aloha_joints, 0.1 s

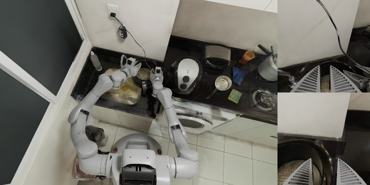R joints -26 -7 -19 -96 42 -56 -44, 738 -127 101, 81 -5 -59, -5 -100 0, 55. L joints 5 34 36 -107 -80 60 35, 706 25 244, 75 -38 -55, -45 -89 0, 20. Camera 16 9 1289, 40 0 -92, 4 -100 1
[0.081, 0.602, 0.632, -1.873, -1.392, 1.039, 0.617, 0.17, -0.455, -0.130, -0.339, -1.672, 0.739, -0.971, -0.766, 0.46]

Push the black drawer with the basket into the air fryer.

[0.081, 0.602, 0.632, -1.873, -1.392, 1.039, 0.617, 0.19, -0.446, -0.113, -0.345, -1.617, 0.723, -0.937, -0.769, 0.47]
